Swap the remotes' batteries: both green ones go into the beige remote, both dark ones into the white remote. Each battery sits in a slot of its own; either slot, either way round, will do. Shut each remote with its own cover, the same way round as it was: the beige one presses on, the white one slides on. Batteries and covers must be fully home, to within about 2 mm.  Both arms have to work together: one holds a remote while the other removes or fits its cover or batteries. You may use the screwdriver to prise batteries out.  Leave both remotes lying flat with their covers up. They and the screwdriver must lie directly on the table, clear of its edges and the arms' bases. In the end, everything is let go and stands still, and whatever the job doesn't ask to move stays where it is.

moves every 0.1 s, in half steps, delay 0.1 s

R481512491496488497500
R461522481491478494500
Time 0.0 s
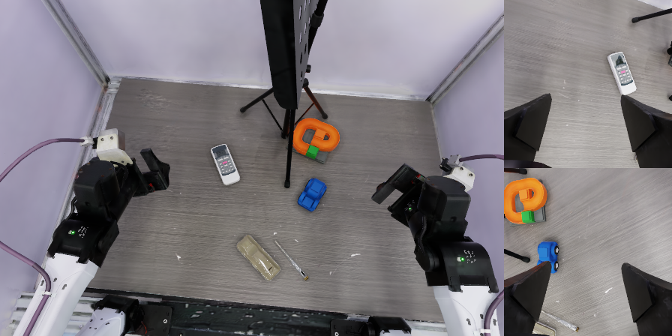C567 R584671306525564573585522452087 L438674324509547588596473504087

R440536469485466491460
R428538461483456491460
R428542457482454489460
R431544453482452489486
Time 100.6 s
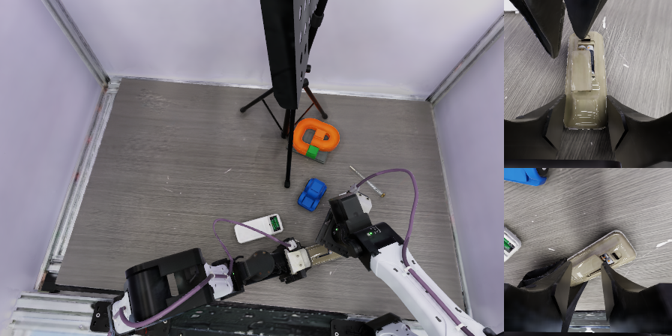C567 R551715288496595531589518458037 L540724279592527527528499404049

R508492491479558502500 L498508502
R508492491479558502500 L498510502
R508492489479558502500 L498508502
R508492489479558504500 L498508502
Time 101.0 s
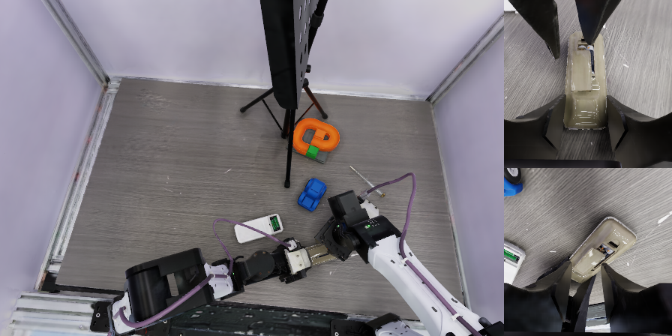C567 R551715286500598522575515435037 L540724279592527527528499404049

R506494489479558504500 L498508502
R504494489479558506500 L498508502
R500492486477558506500 L498508502
R499492486476556508500 L498508502
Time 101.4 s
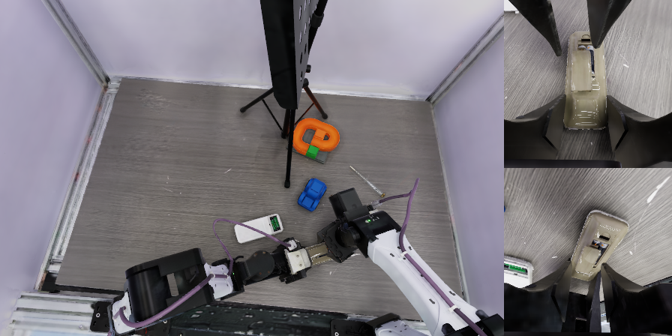C567 R552716284502599512555509417037 L540724279592527527528499404049

R499492486476556508500 L498510502
R500492490481542505500 L498508502
R499490492487526504500 L498508502
R498490498492514501500 L498508502
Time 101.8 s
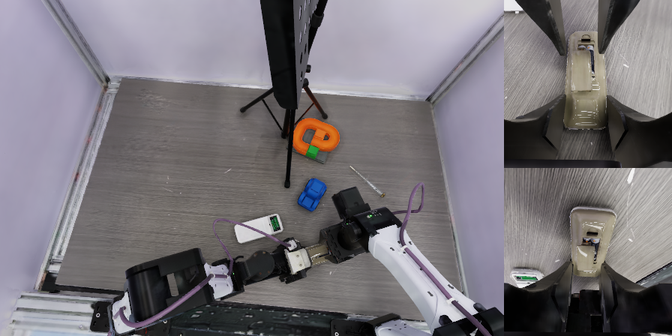C567 R552716283500600503534502406037 L540724279592527527528499404049

R500488500496508501500 L498508502
R500488500 L498508502
R502490500 L498508502
R502492500 L498510502
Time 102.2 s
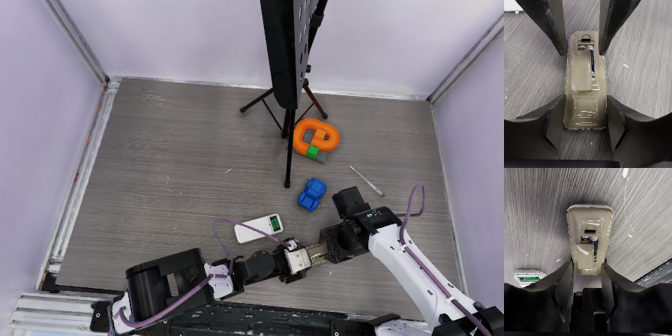C567 R551716282499600501530501404037 L540724279592527527528499404049

R502496498 L498508502
L498508502
L498508502
L498510502
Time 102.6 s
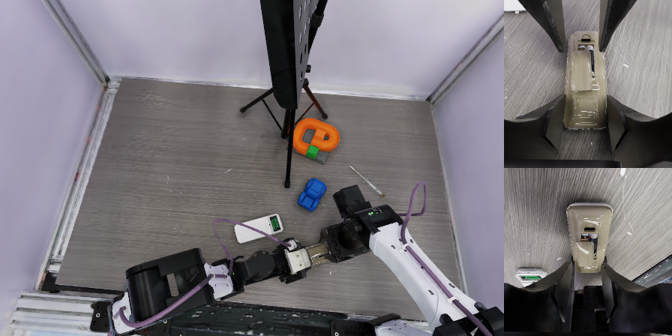C567 R551715282500600500529500404037 L540724279592527527528499404049

L498508502
L498508502
R500508502 L498508502
R497518504 L498508502
R497526504 L498508502
R495530503 L498508502
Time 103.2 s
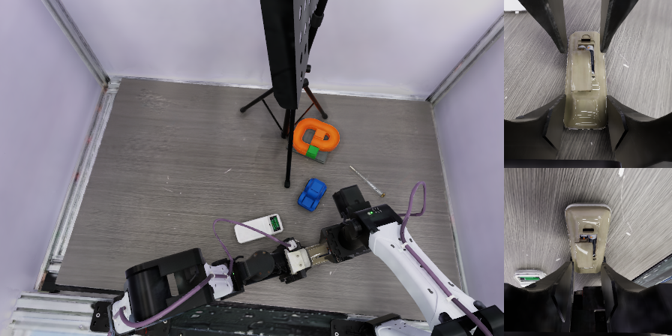C567 R551715282500600499529499404037 L540724279592527527528499404049

R496530499 L498508502
R497526495 L498508502
R499520494 L498508502
R499520492 L498508502
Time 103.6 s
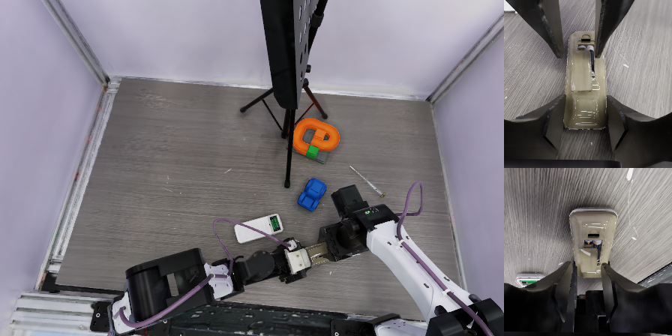C567 R551717284500600500528500404037 L540724279592527527528499404049

R500522490 L498510502
R502526488498502500500 L498510502
R504528491 L498508502
R504528491 L498508502
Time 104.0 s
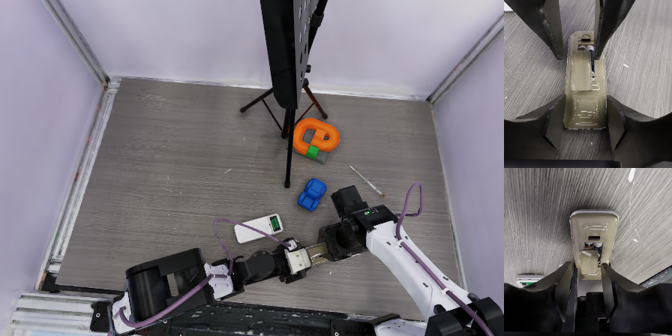C567 R551718284499600501528501404037 L540724279592527527528499404049

R502528490 L498508502
R502524490 L498508502
R502520490 L498508502
R501516492 L498508502
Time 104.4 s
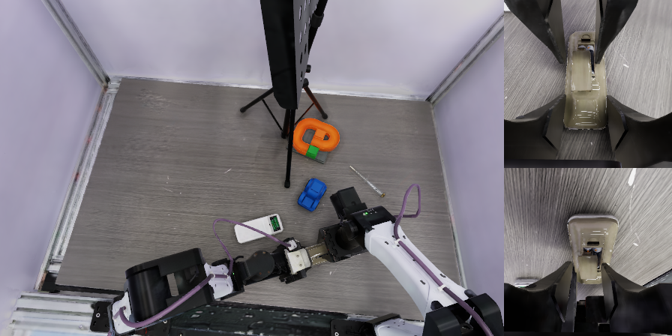C567 R551720283500600500528500404037 L540724279592527527528499404049

R504516491 L498508502
R504514491 L498508502
R504514491 L498510502
R502514490 L498510502
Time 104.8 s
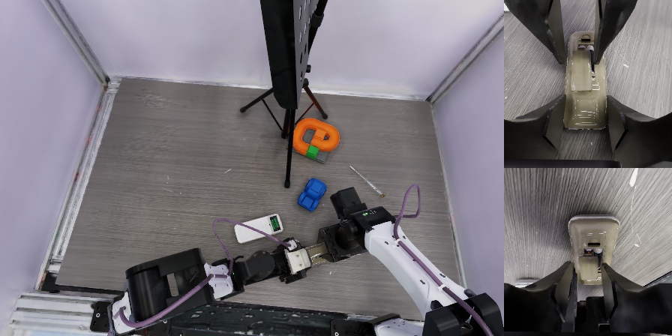C567 R551720284499600501528501404037 L540724279592527527528499404049

R502514488 L498508502
R504512489 L498508502
R504514489 L498508502
R504514489 L498508502
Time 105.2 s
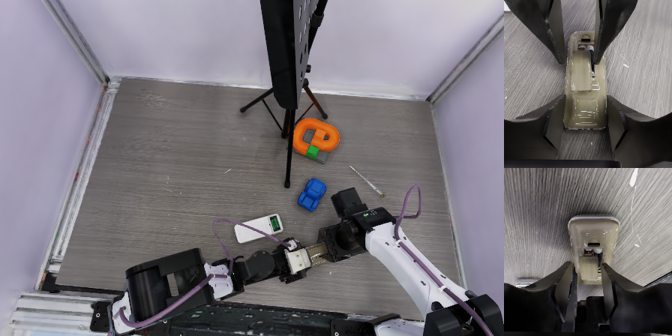C567 R551720284499600501527501404037 L540724279592527527528499404049

R504512489 L498508502
R504512489 L498508502
R504514489 L498508502
R504514489 L498508502
R501508494498500500500 L498508502
R500502500500500500500 L498508502
R500502500500500500463 L498508502
R500502498500500500463 L498508502
R499502504502500500475 L498508502
R499502504502500500479 L498508502
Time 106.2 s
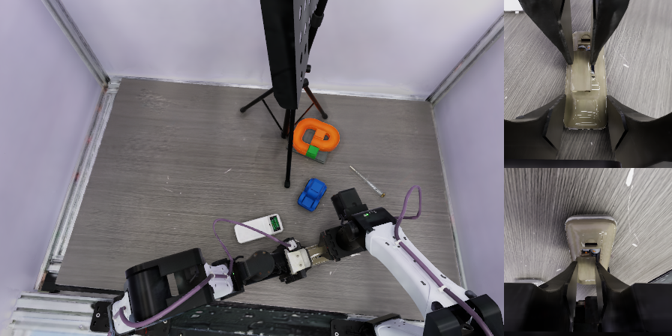C567 R551721283499600500527500404022 L540724279592527527528499404049

R499502504502500500479 L498510502
R499502504502500500479 L498508502
R499502504 L498508502
R499502504 L498510502
R499502504 L498508502
R499502504 L498508502
R499502504 L498508502
L498508502
L498508502
L498508502
L498508502
L498508502
L498508502
L498508502
L498508502
R499494504 L498508502
R499488504 L498508502
R499482504 L498508502
R499478504 L498508502
R513470517 L498508502
R527462529 L498508502
R548464549 L498508502
R562470562500494498490 L498508502
R556480551499490496490 L498508502
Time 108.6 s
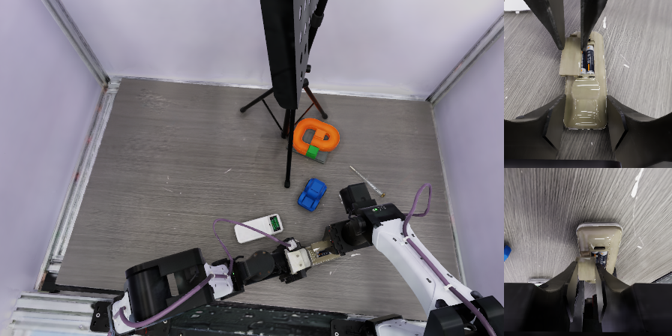C567 R555718288497600502523503403022 L540724279592527527528499404049

R557492545497486495490 L498508502
R554494540497486495490 L498508502
R551494542499488496490 L498508502
R548498541501490496490 L498508502
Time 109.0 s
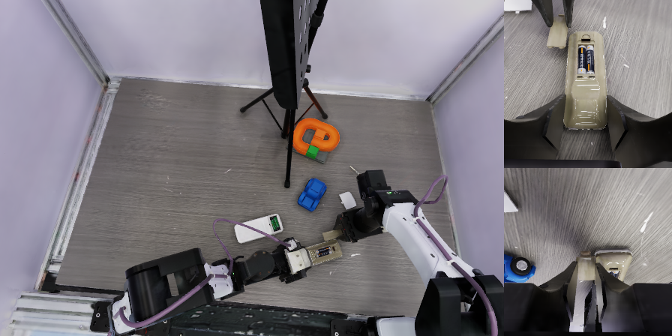C567 R564720295498600500523501403022 L540724279592527527528499404049

R536500535501488496490 L498508502
R533500534503488496490 L498508502
R525496531503490496490 L498508502
R519496528505490495490 L498508502
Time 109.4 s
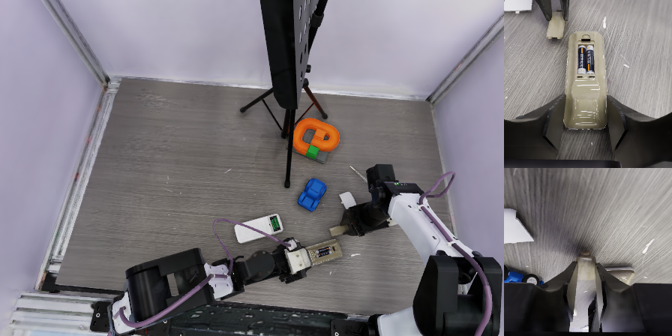C567 R569723298498600498525499403022 L540724279592527527528499404049

R516494525505492495490 L498508502
R514496523505492495490 L498508502
R515496521505494495490 L498508502
R513492519505494495490 L498508502
